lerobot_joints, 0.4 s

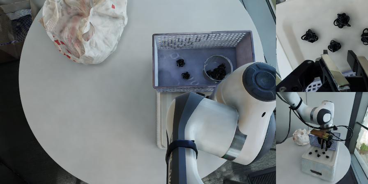R joints -17 10 -3 -121 1 131 -1, 534 -185 202, -1 1 -100, 34 94 1, 40. Camera 447 -10 933, 19 6 -98, -2 -100 -7
{"j1.pos": -16.6, "j2.pos": 9.8, "j3.pos": -2.7, "j4.pos": -121.4, "j5.pos": 1.4, "j6.pos": 131.0, "j7.pos": -1.0, "grip.pos": 45}

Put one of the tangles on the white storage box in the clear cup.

{"j1.pos": -16.4, "j2.pos": 11.3, "j3.pos": -2.8, "j4.pos": -124.6, "j5.pos": 0.4, "j6.pos": 135.9, "j7.pos": -0.9, "grip.pos": 45}
